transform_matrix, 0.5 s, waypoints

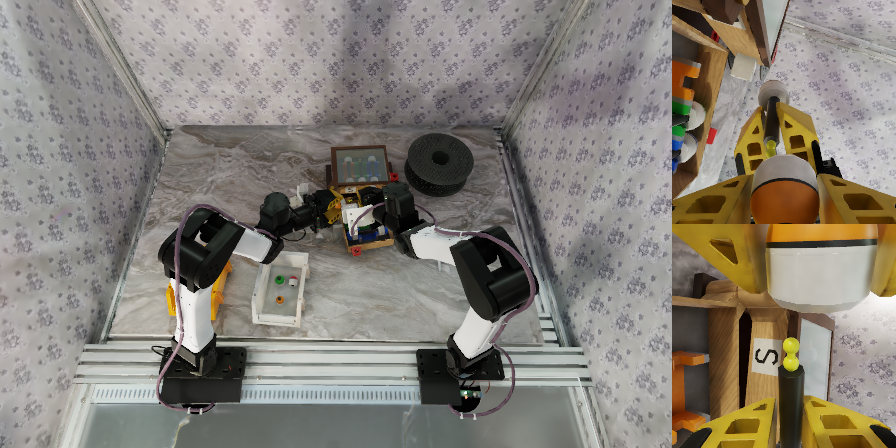R 413 -76 120, 74 51 -44, 44 12 89, 10. L 379 -16 136, 46 -88 -10, 30 4 95, 29. Camera -138 -15 952, 49 1 -87, 1 -100 0
right matrix: -0.508 0.444 0.738 0.413 0.850 0.121 0.512 -0.076 0.138 0.888 -0.439 0.120; gripper: 0.010
left matrix: 0.834 0.298 0.464 0.379 0.474 0.045 -0.880 -0.016 -0.283 0.953 -0.104 0.136; gripper: 0.029

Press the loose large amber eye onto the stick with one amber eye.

right matrix: -0.507 0.450 0.736 0.412 0.852 0.127 0.509 -0.077 0.135 0.884 -0.447 0.117; gripper: 0.000
left matrix: 0.823 0.317 0.472 0.382 0.488 0.030 -0.872 -0.016 -0.290 0.948 -0.130 0.122; gripper: 0.019
